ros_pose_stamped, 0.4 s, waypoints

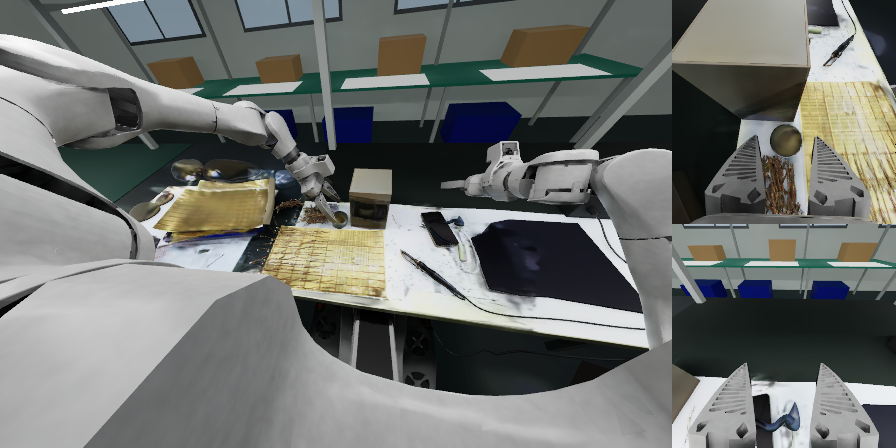R 459 -275 132, 76 1 -65, 2 -100 0, 119. L 373 162 69, 0 -47 -88, -100 1 0, 97. Base. Head 11 49. Camera -122 37 569, 64 17 -75, 16 -98 -9
right_pose: {position: {x: 0.4595, y: -0.2745, z: 0.1323}, orientation: {x: -0.907, y: -0.010, z: -0.421, w: 0.003}}
right_gripper: {position: 0.1190}
left_pose: {position: {x: 0.3734, y: 0.1623, z: 0.0686}, orientation: {x: 0.684, y: -0.688, z: 0.171, w: 0.171}}
left_gripper: {position: 0.0970}
base: {forward: 0.0000, left: 0.0000, turn_left: 0.000}
head: {pan: 0.189, tilt: 0.862}

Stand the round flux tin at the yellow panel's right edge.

right_pose: {position: {x: 0.4596, y: -0.2746, z: 0.1324}, orientation: {x: -0.907, y: -0.010, z: -0.421, w: 0.003}}
right_gripper: {position: 0.1196}
left_pose: {position: {x: 0.3729, y: 0.1553, z: 0.0224}, orientation: {x: 0.686, y: -0.687, z: 0.168, w: 0.172}}
left_gripper: {position: 0.0978}
head: {pan: 0.189, tilt: 0.860}
